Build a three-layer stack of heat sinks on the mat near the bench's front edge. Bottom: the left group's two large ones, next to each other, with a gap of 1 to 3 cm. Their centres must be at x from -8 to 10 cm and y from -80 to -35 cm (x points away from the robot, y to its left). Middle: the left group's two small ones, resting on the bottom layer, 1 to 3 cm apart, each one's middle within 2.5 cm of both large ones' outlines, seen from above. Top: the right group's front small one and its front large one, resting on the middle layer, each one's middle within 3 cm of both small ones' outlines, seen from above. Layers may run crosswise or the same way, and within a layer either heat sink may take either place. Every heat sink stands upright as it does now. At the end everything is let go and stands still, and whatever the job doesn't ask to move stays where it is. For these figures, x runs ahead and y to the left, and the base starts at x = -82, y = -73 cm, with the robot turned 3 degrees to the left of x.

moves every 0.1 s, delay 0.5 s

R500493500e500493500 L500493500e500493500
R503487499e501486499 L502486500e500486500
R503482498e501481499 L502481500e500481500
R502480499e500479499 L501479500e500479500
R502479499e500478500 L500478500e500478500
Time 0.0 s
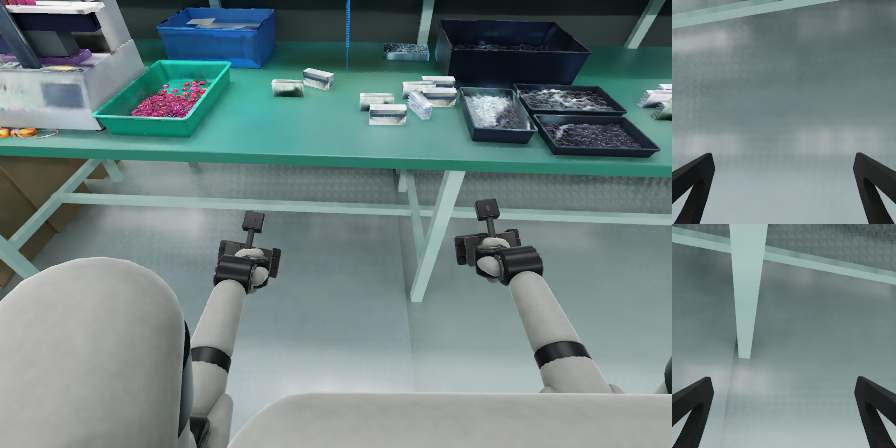C545 R583654384514563576598479499089e572603266 L444662380489568572598520496090e453604264

R502478499e501478500 L500478500e500478500
R502479499e501478500 L500478500e500478500
R502480499e500479500 L501478500e500479500
R501479500e500479500 L501478500e500479500
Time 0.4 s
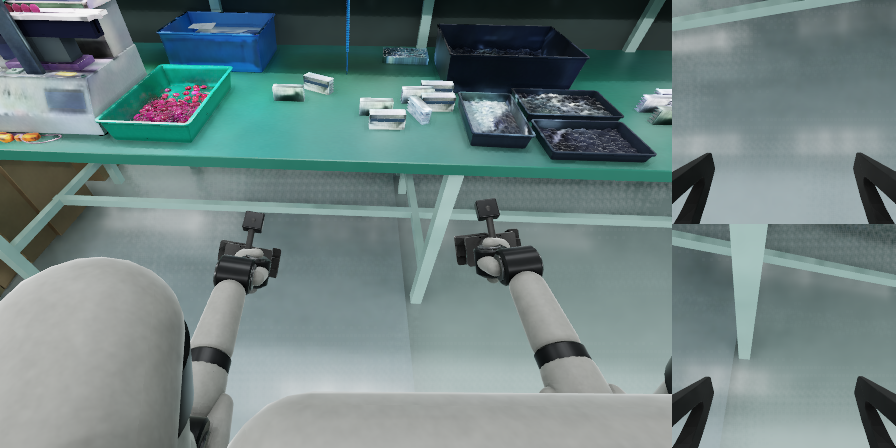C545 R586653384515563576598479498089e573602266 L447660381489568573598520496090e455603265

R502479500e501478500 L500479500e500478500
R502479499e501478500 L500479500e500478500
R502478499e500479499 L500478500e500478500
R501479499e500479499 L500479500e500478500
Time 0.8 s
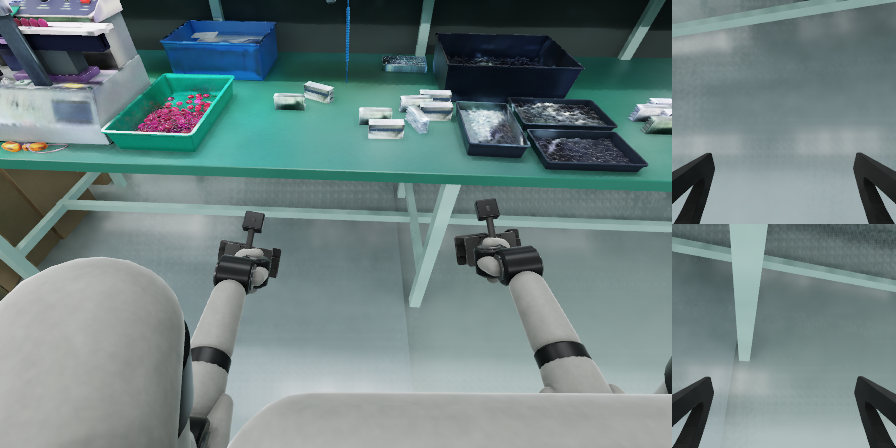C546 R586654385514563576598479499089e575604266 L447662381489568572598520496090e456604265

R502479499e501478500 L500478500e500478500
R503479499e501478500 L500479499e500478500
R502479499e500479500 L500479499e500479500
R502479500e500479500 L500478500e500479500
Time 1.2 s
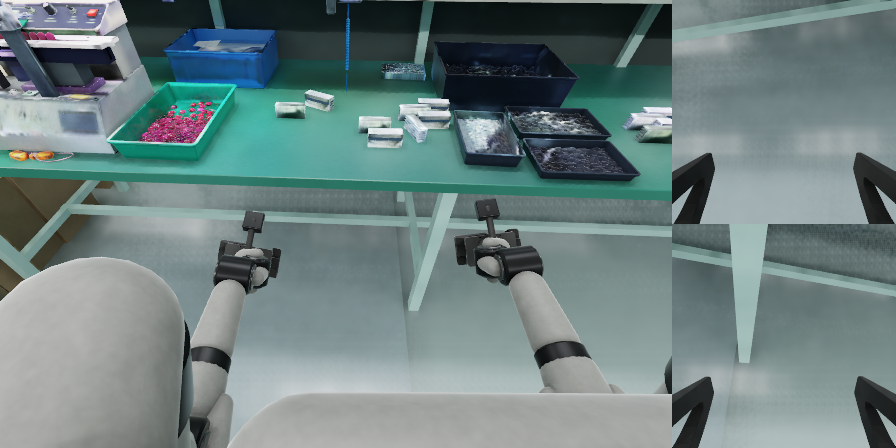C546 R586655384514563576598479499089e574605266 L447663381489568572598520496090e456605265

R502479500e501479500 L500478500e500479500
R502479499e501478500 L500479500e500478500
R502479499e500478499 L501479500e500478500
R501478500e500478499 L500478500e500478500
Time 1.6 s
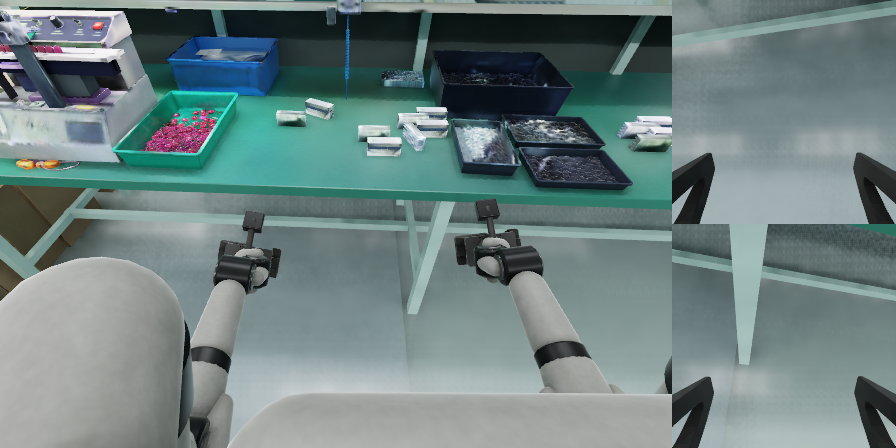C546 R587651382515563576598479498089e573600264 L447658380490568573598520495090e455601264

R502478500e501478500 L500478500e500478500
R502479499e501479499 L500478500e500478500
R502479499e500479499 L500478500e500478500
R502486499e500486499 L500485500e500485500
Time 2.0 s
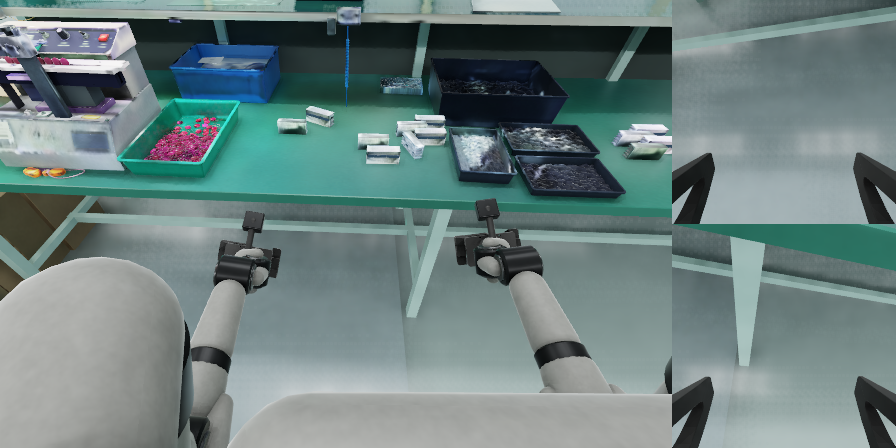C546 R586655383516563576598479497089e572605265 L447663382490568573598520495090e454605266

R502492499e501493500 L500492500e500492500
R502497500e501497500 L501498500e500498500
R503500499e501499500 Le500499500
R502500499e500499500 Le500499500
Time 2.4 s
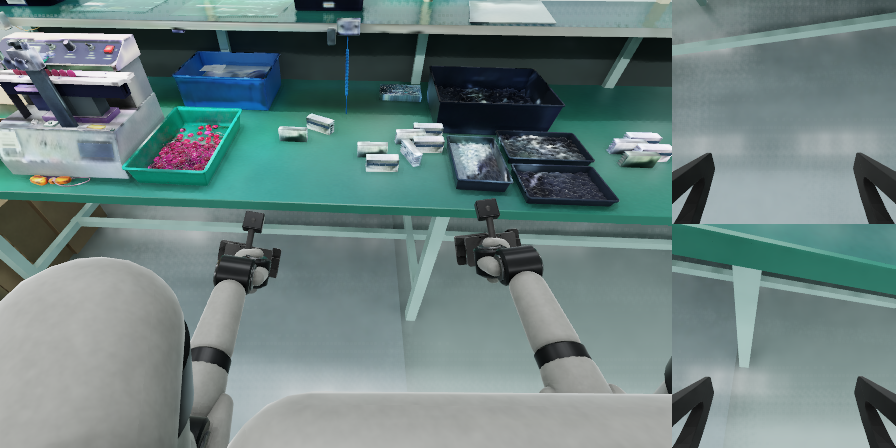C545 R588653386515563576598479498089e575603268 L448661384490568573598520495090e456604268

R502500499
hold
hold
hold
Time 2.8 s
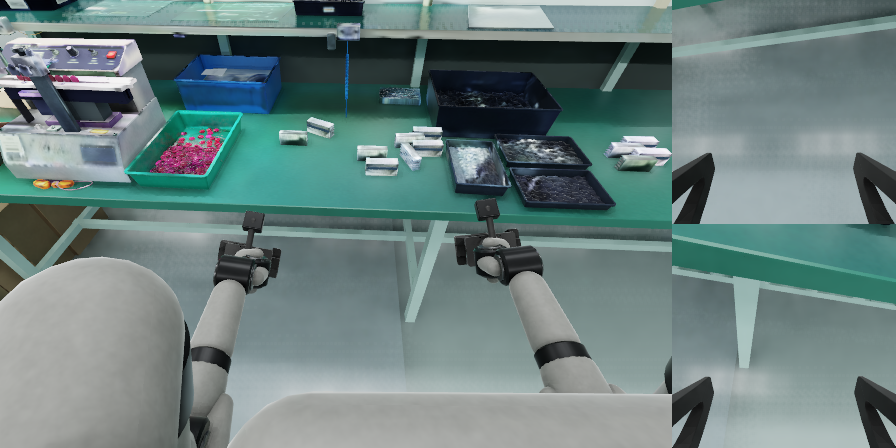C546 R586655386515563576598479498089e574605267 L447663383489568573598520495090e455605267

R504491500497494500466 L509493500498504500466
R508483500494487500466 L518488500495509500466
R515472499490479498481 L532479501493516500480
R519462502489473497500 L537472502491519501500
R522459500488471496500 L541469502491520502500
R524462495487471494500 L541470501491521503500
R523466490487471493500 L541474497490521503500
R524467488488471492500 L540474496490521504500
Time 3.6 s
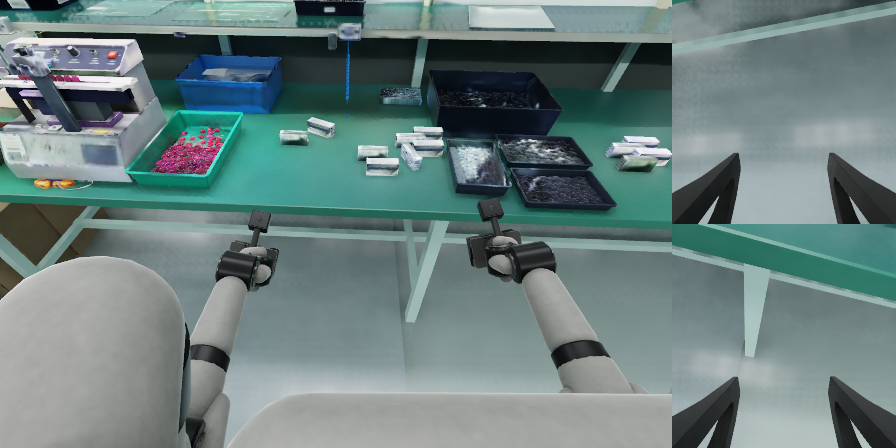C546 R587654384505569572597480512055e581602267 L452662381495573569597520486054e453604268

R528472481488472490500 L540475493491521505500
R527475476489472489500 L540476492491521506500
R526479469490473489500 L539479487491520507500
R524482464490475489500 L538479486492519507500
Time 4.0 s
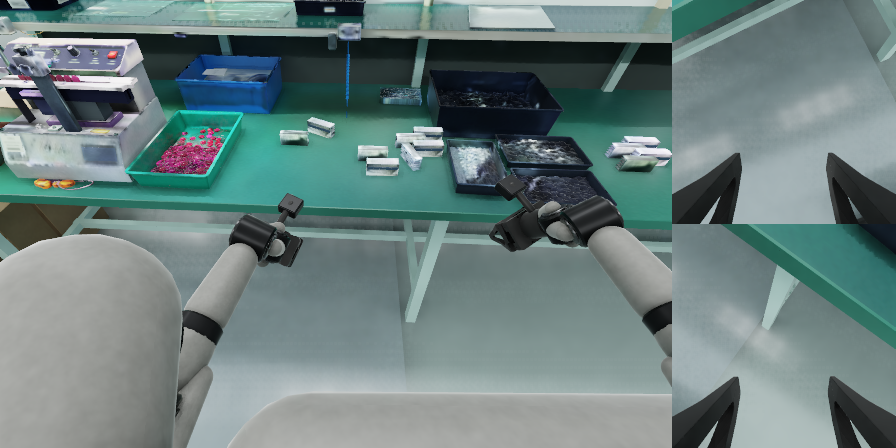C546 R593642382483580558585482549055e600587270 L468653381510581558590518459055e446598273

R523486458491476488500 L537483482492519507500
R518488454492476489500 L537485479493518508500
R519490449493479489500 L539485475494518508500
R519496444493481489500 L539486472494518508500
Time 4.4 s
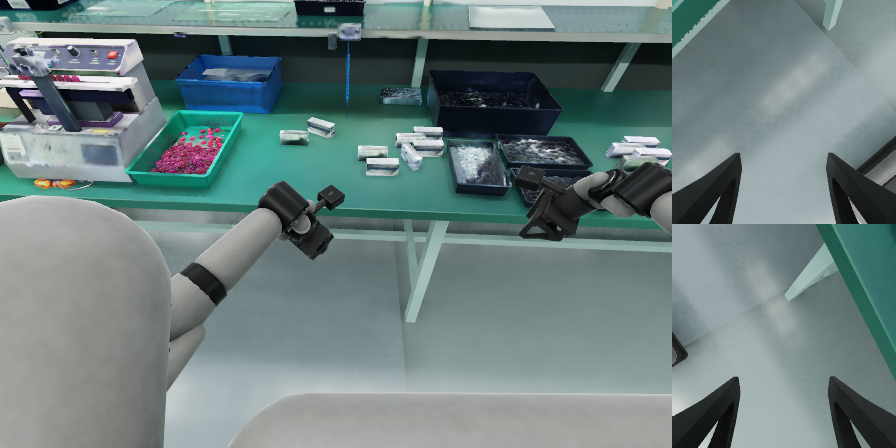C546 R602630373472591531550486585055e613565270 L489644375522590537568513428055e442585286

R518498443495481489500 L537488468495517508500
R518497442496483490500 L536489466496516508500
R517496443497485491500 L535491462496516507500
R516495446498486491500 L535491460496515507500
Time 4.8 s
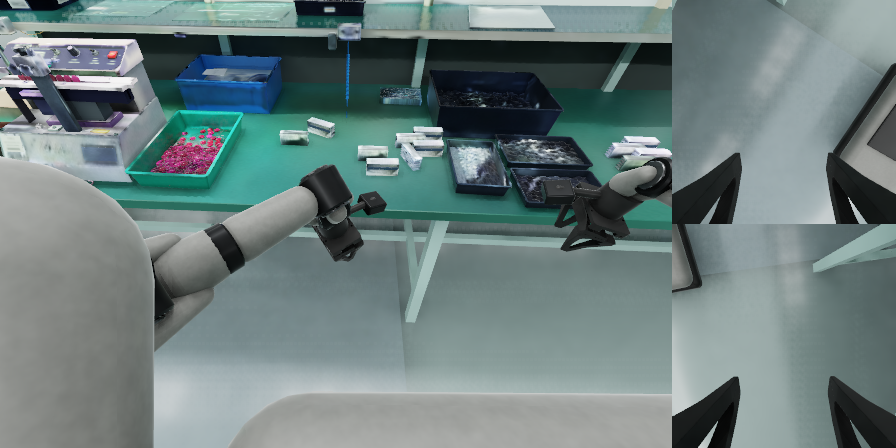C546 R610623358480597513516490598055e620549264 L505639365519596520545509411055e445573295

R512495460499489493500 L532493459497513507500
R508495473500493495500 L532493459497513506500
R504494491501496497500 L525495467498510504500e522489507
R500497497 L518496476499507503500
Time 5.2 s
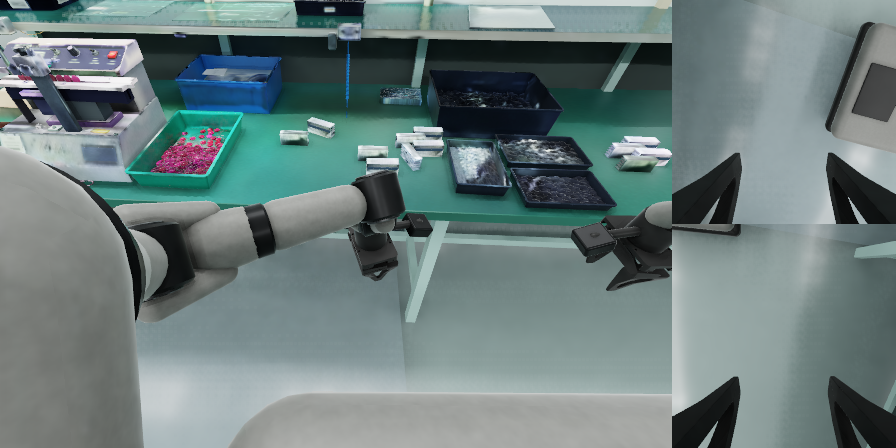C546 R616623337490599503492496600055e621528257 L517637352512599508524505403055e451566301

R499498501 L508496491501503502500
R499498501 L501499498
R499498501 L498500500
R499498501
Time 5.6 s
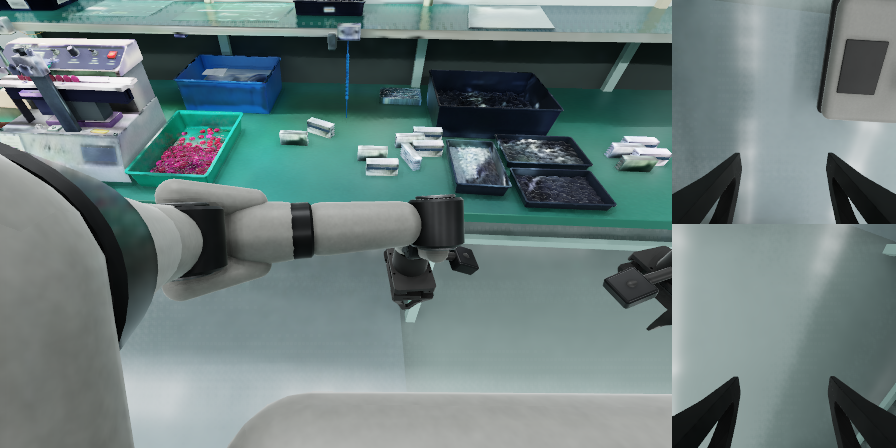C546 R620623319500600499476501597055e617512254 L531635334502600501503501400055e461561305

R499498501
R499498501
R499498501
B505500501
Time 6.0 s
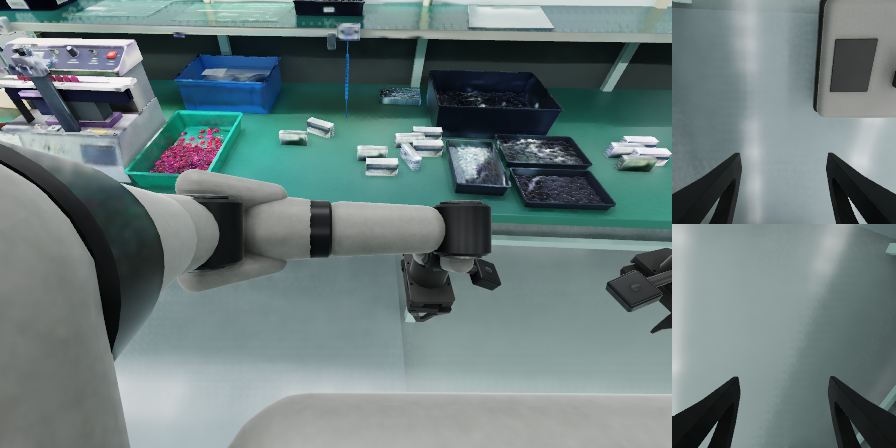C546 R620623318500600499476501597055e616511254 L535634329501600501498501400055e465560306

B510500501
B515500501
B518500500
B519500500
B519500500
B519500500
B519500500
